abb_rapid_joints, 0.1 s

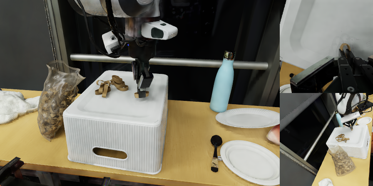R joints -5 22 -8 -117 5 140 44, 586 -125 184, 2 1 -100, 86 52 2, 8. Camera 88 -268 443, 86 25 -45, 29 -96 1
MoveAbsJ [-4.7,21.7,-7.6,-117.3,4.7,140.2,43.7], vmax, fine, tool0;
g_MoveTo 8.2;

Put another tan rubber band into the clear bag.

MoveAbsJ [-4.1,15.7,-6.8,-116.5,2.2,132.4,35.1], vmax, fine, tool0;
g_MoveTo 0.0;
